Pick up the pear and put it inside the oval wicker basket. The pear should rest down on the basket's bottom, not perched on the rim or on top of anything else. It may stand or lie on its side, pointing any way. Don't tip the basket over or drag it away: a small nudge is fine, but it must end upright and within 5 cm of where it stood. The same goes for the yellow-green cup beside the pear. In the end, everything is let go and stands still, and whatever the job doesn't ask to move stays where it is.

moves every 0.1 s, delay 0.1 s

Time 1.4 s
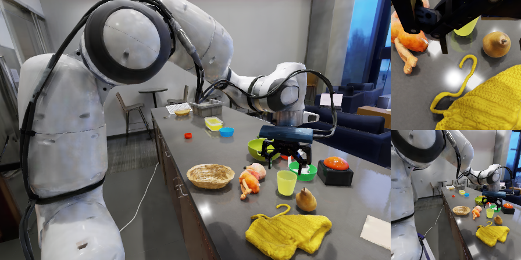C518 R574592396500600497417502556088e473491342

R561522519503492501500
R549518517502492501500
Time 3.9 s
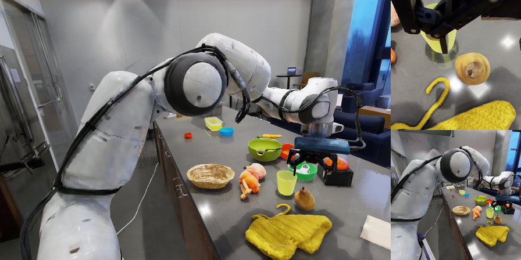C518 R594605401498600499411499546088e491507352

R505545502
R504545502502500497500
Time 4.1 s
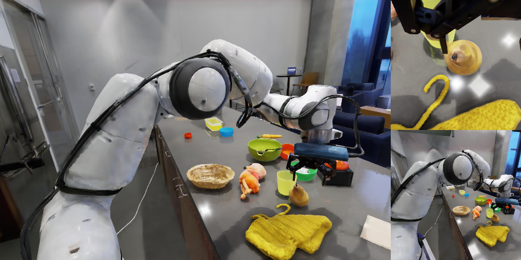C518 R595612402498600498411499547088e493509353

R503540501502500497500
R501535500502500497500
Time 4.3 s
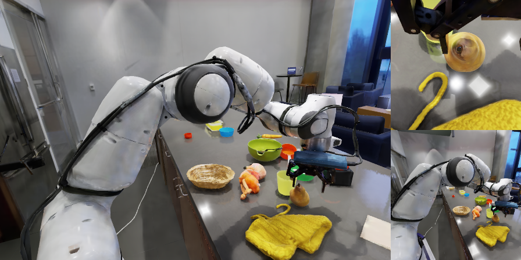C518 R595619402498600499412499547088e495511354

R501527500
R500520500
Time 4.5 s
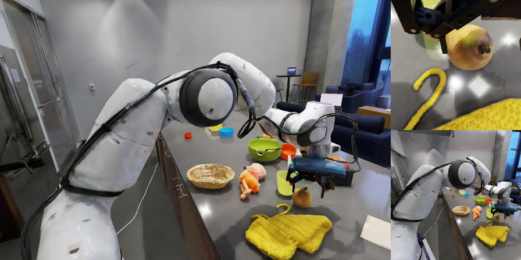C518 R595623402498600499412499547088e496513354

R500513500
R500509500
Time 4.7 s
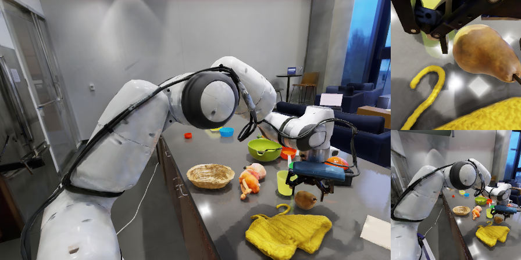C518 R595626402498600499412499547088e497514355

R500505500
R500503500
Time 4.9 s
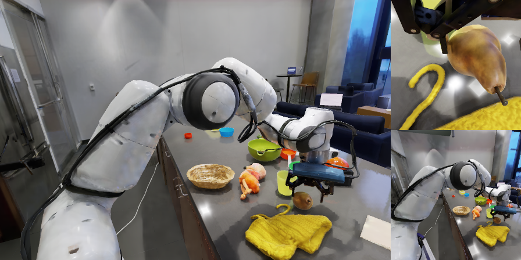C518 R595626402498600499412499547088e497514355

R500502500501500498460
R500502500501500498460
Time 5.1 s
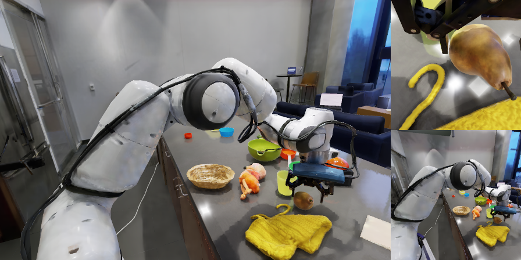C518 R596627402499600499412499547085e497514355

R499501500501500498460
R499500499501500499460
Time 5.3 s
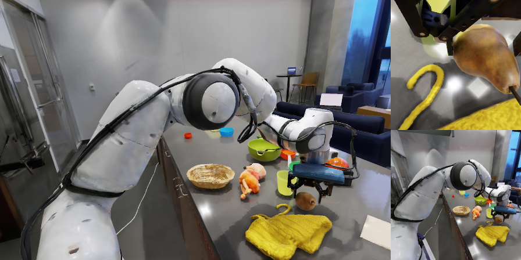C518 R596627402500600499412500547067e497514355

R498499499500500500460
R497499498500500500460
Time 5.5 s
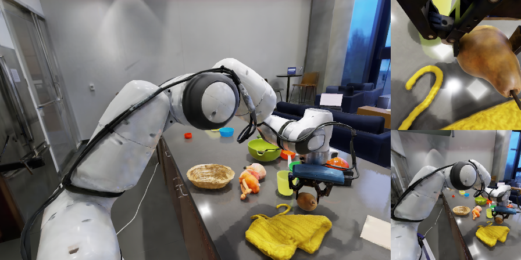C518 R596627402500600500412500547063e497514355

R497499498500500500460
R497499498500500500460
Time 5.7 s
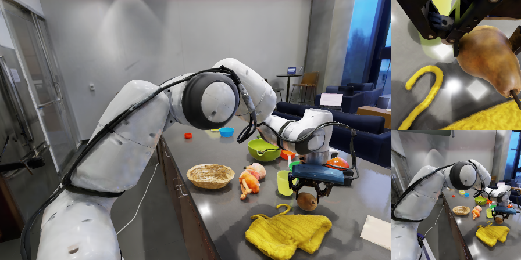C518 R596627402501600500412500547063e496514355

R498499499
R499499499
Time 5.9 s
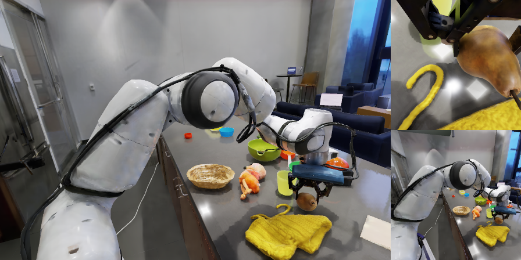C518 R596627402500600500412500547063e496513355

R500499500
hold
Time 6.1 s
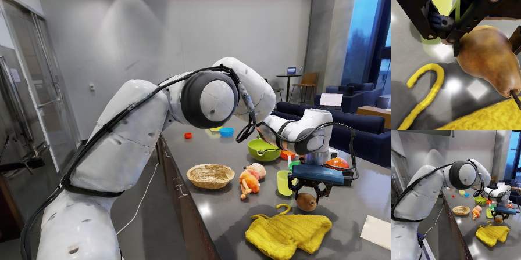C518 R595627402500600500412500547063e496513354

hold
R500490500
R500480500
R500461500
R499446500
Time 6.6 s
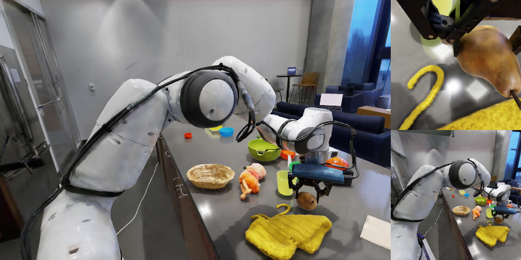C518 R596624402501600501412501547063e495512354

R498428499
R498416498
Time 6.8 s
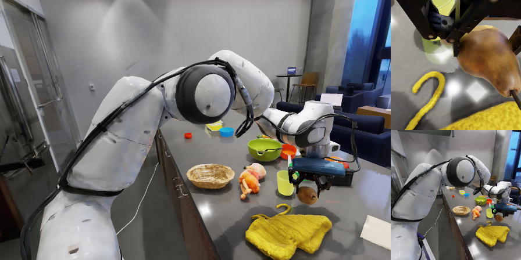C518 R596615403501600502412500547063e493509352

R483422508
R467432517
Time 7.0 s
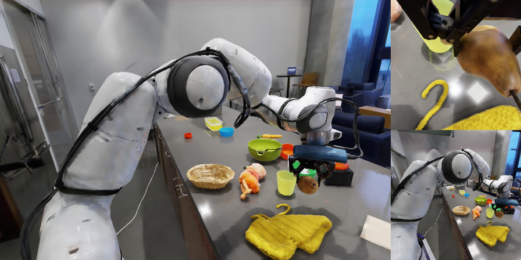C518 R595602404501600503411499546063e490505351

R448455529497500501490
R435472536496501501490
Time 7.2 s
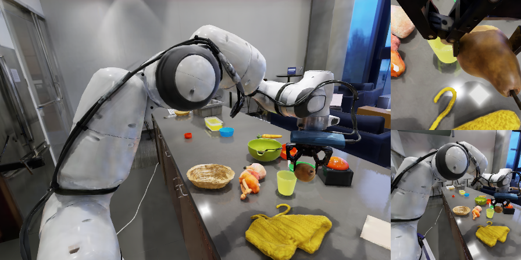C518 R589593408500600504411498545063e485501350

R427487537495502500490
R424493535494502500490
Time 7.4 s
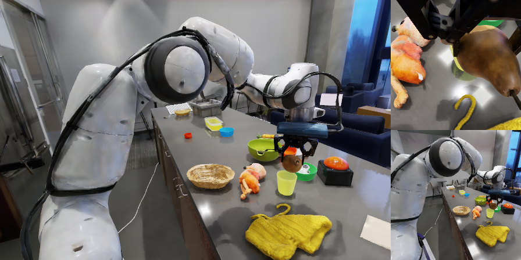C518 R578590416499600504411497545063e480498350

R426496534495502499490
R429496533496503498490
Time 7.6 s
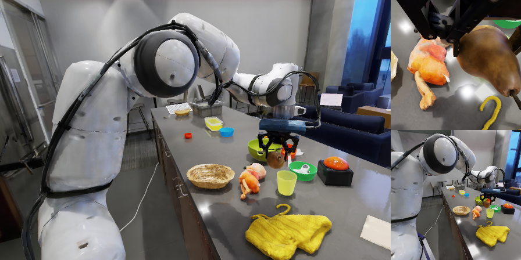C518 R566590424497600502410497544063e475495350

R432497533497503497490
R434497534497503497490
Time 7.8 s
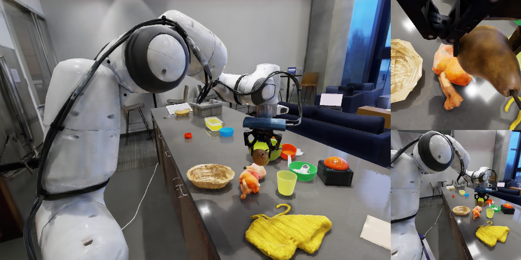C518 R554590430497600502410496544063e471493350

R435500535498503496490
R436504536498503496490
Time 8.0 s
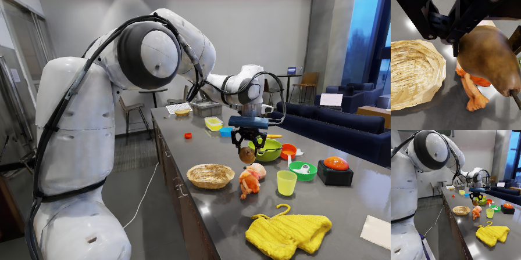C518 R542590437496600501410496544063e467491350

R438512536498503496490
R440519536498503496490
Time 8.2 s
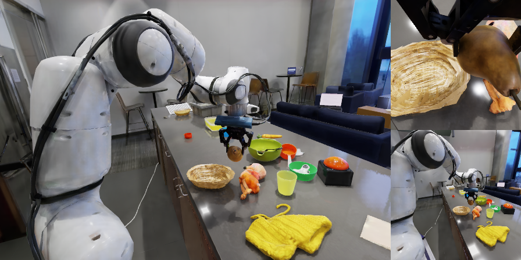C518 R528592445497600501410496544063e463491351

R450524531498503496490
R459526528498503497490
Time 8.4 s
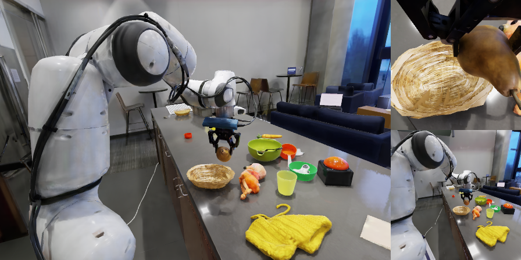C518 R520595449497600501410497544063e462490352

R473525522499503497490
R483524519499503497490
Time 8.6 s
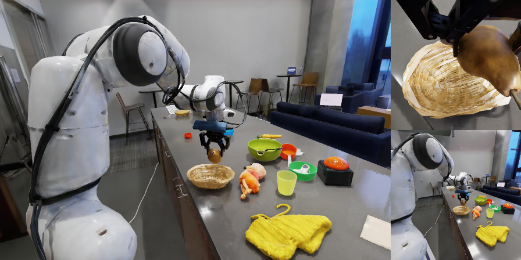C518 R513599453496600501410497544063e461491353

R492520515499503496490
R497516513499503496490
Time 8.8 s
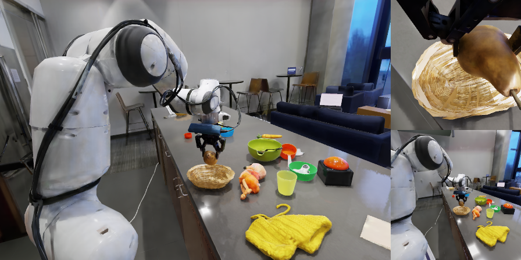C518 R509603455497600501411497545063e460491355

R501511511499502497490
R503508510499502497490
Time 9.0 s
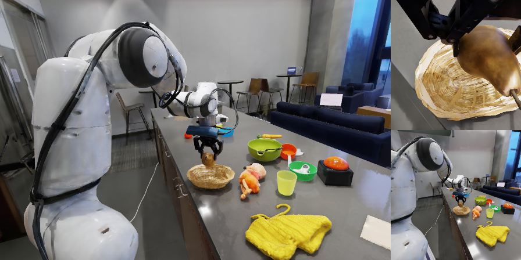C518 R508604455497600501411497545063e461492355

R506505508499502497490
R507503507499502497490
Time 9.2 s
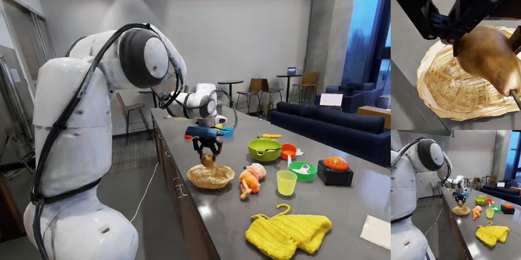C518 R507605456497600501411497545063e461492356

R508503507499502497490
R508502507499503497490
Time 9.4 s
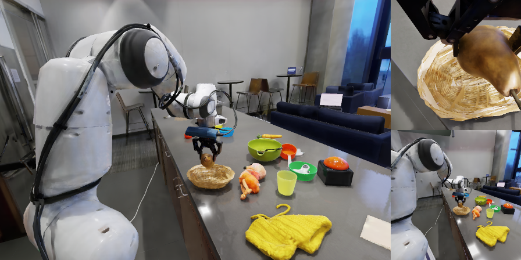C518 R507605456497600501411497545063e461492356

R508502507499503497490
R508502507499502497490
R507502507499502497490
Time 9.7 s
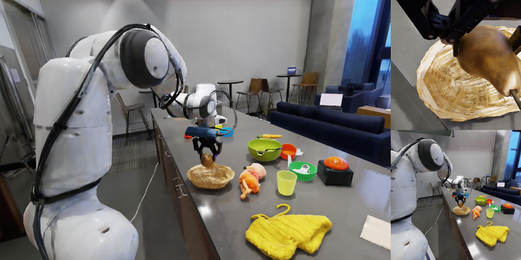C518 R508605456498600500411498546063e461492356

R506501506
R505500505
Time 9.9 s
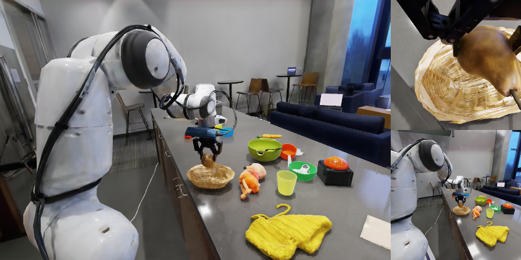C518 R508605457499600500411499546063e461492357

R504500503
R503499500
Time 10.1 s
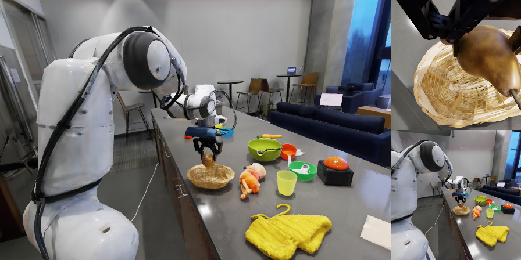C518 R509605458500600500412500547063e461493358

hold
R500499498
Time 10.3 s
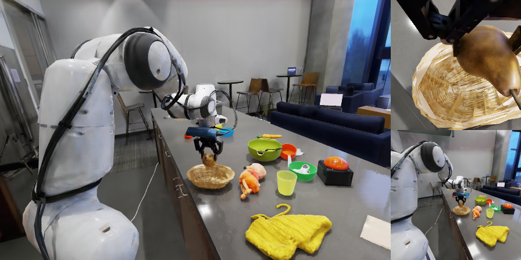C518 R510605458500600500412500547063e461493358

R499499498
R498499498
